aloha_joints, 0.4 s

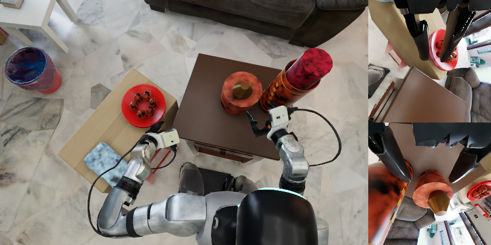R joints -23 -6 6 -36 6 76 18, 337 -43 886, 78 47 -42, -52 86 -1, 78. L joints 31 64 10 -29 4 21 -29, 232 270 810, 68 -10 -73, 70 40 60, 24. Camera 55 148 1609, 26 6 -96, 20 -98 -1
[0.538, 1.113, 0.179, -0.500, 0.062, 0.358, -0.498, 0.31, -0.396, -0.106, 0.101, -0.637, 0.102, 1.328, 0.318, 1.00]

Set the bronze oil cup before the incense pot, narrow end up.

[0.683, 1.133, 0.274, -0.460, 0.153, 0.277, -0.453, 0.31, -0.507, -0.096, 0.102, -0.579, 0.117, 1.412, 0.331, 1.00]
